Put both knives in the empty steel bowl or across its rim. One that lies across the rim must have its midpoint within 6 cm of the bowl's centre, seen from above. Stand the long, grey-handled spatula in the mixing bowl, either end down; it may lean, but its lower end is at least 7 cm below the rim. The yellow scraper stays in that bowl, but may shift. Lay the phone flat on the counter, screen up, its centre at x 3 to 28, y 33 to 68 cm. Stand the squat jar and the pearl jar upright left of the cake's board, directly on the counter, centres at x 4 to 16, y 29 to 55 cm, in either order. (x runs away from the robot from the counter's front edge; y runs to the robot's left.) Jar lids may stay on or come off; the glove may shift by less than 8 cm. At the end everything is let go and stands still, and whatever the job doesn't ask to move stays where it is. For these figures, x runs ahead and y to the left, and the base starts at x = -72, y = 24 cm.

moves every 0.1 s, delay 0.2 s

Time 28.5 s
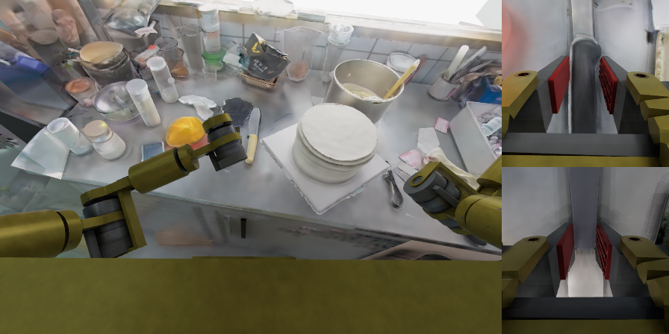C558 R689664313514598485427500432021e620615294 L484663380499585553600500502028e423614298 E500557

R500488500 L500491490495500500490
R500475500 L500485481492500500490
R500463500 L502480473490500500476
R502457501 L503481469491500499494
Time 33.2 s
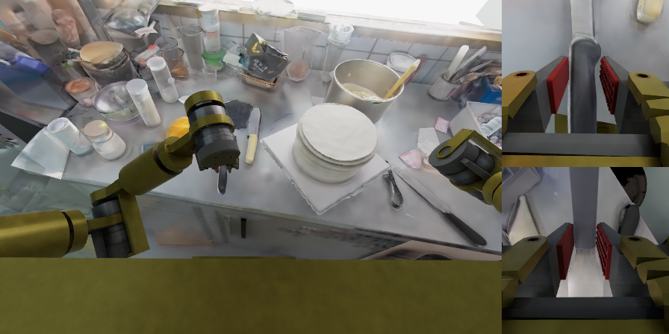C558 R688631314513598484427499432021e628597305 L482649342499596527600501501030e430610298 E500557

R481472522506506501490 L504456501503501499490e500466525
R474463530507508502490e481462523 L492455512504502499490
R470456535508510503490e477453524 L479462520504503500490
R467453539509510503490 L462472531503504500490
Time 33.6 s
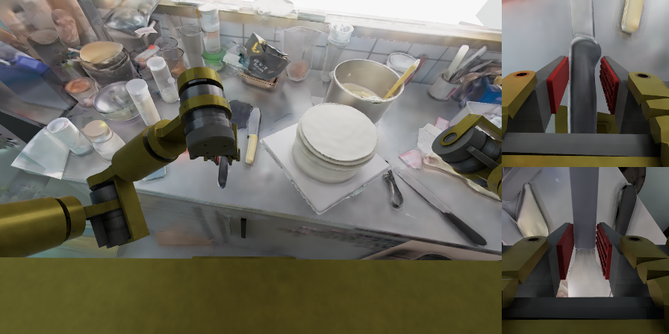C558 R681621322510599490421502439021e624587310 L483633344500595531600500499030e427603305 E500557

R467453538509510503490 L450479539504505499490e448486522
R465456540509510503490 L445482543504504499490e440486520
R464459542510510503490 L443482544504504500490
R461466544510510502490e463460506 L443482543504504499490
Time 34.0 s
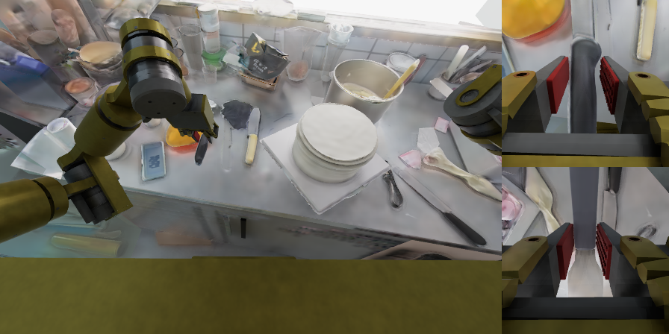C558 R666602338505600501411505454021e614568317 L464624358503594535600500492030e413597312 E500557

R459470545509510502490e460464503 L443482542504504499490
R455477547509510503490 L443483542504504500490
R455482548509510503490 L443483542503505500490
R453489549509509503490 L441486540503505499490
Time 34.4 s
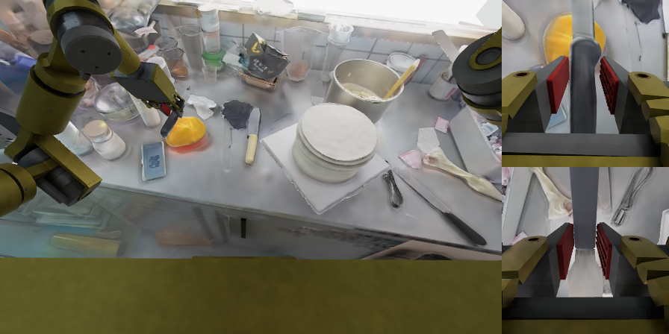C558 R650589357503599514405507471021e600555319 L441617376507591540599499483030e391592315 E500557

R453494549509509503490 L438488539504504499490
R452497548509509503490 L436491536504504499490
R452498548509509503490 L436494534503504499490
R453499549508510503490e479506496 L435498531503504499490e470494489
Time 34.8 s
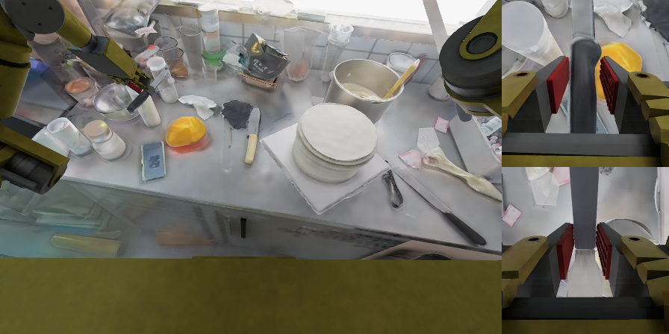C558 R631586378503596527401506487021e587551318 L417612392512589544597499474029e374587312 E500557

R453499548508510502490e484508497 L434500530504504499490e473494489
R455500547508509502490 L434502529503504499490
R454500547508509502490 L434503528503504499490
R462507539506507502490 L447513523503503499490
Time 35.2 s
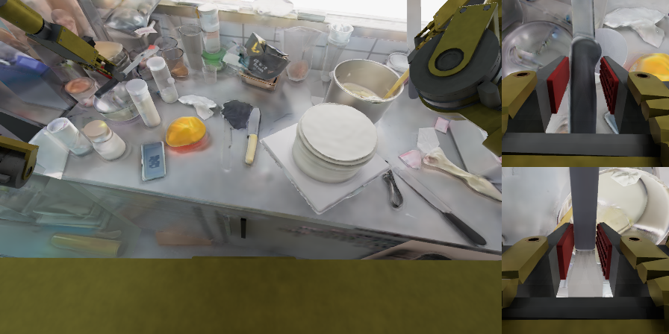C558 R612585399504592539400503504021e578553316 L390612406517587547594500466029e361584308 E500557

R470515532505506501490 L458524518502502500490
R485527521503504501490 L476536511
R495537511 L490545505
R499530506 L497536502
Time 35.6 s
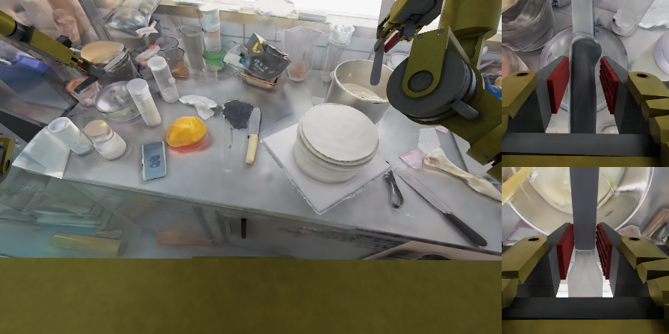C558 R598591414505589546401499513021e575557316 L371620415519585550593501463029e356582305 E500557

R500519503 L499523500
R501509501e506512501 L500510500
R500503500e506508502 L500503500
hold
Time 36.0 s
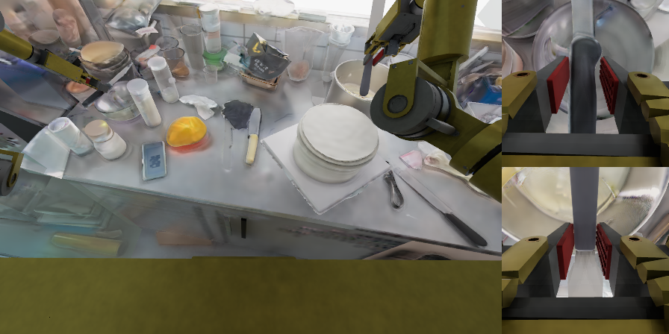C558 R598600416505589546401499513021e575564316 L371632415519585548593500463029e355587303 E500557

hold
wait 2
R501505500 L500505500
R501510500 L500510500
R502522500 L500517500
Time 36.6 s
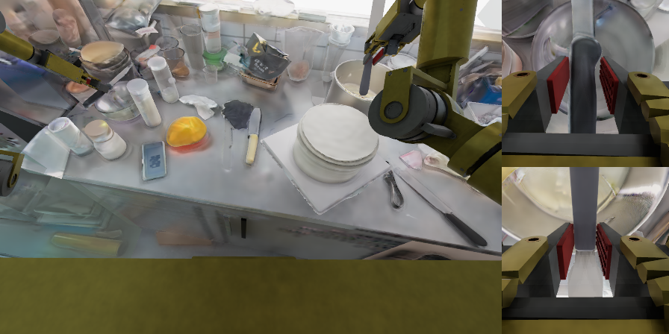C558 R599601416506589546401500513021e577567316 L371632415519585549593501463029e355588303 E500557

R503532501e508531498 L500523500
R503537501e511536497 L500521499
R506539500 L500516499
R504537500 L500511500
